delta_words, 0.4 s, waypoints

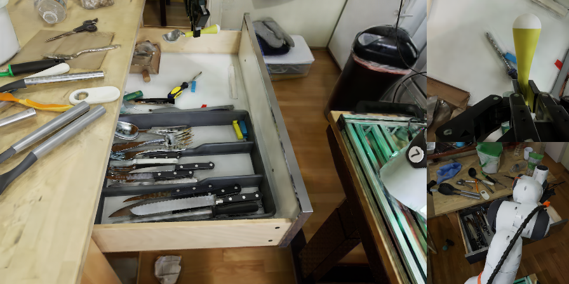R -27 412 796, 1 100 0, 44 0 -90, 14. Camera 630, 5 75 66, 100 -6 0

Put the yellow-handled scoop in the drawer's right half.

R right 9 down 112 away 112 cw 9 close 14
